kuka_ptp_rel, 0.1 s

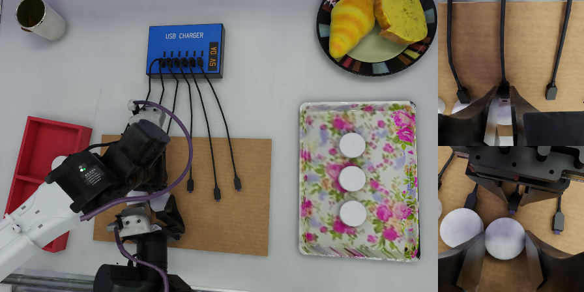R joints 71 114 50 25 52 31, 254 53 25, 90 19 -39, 22 -98 1, 49. L joints -40 118 87 -49 -10 -38, 312 51 30, 23 1 -97, -2 -100 -1, 12. Camera 300 -206 705, 11 19 -98, 2 -98 -19

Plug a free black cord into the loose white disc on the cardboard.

R: GRIP(35.7)
L: PTP_REL {A1 -0.03, A2 -0.13, A3 -0.24, A4 0.02, A5 0.28, A6 -0.09}
L: GRIP(0.0)
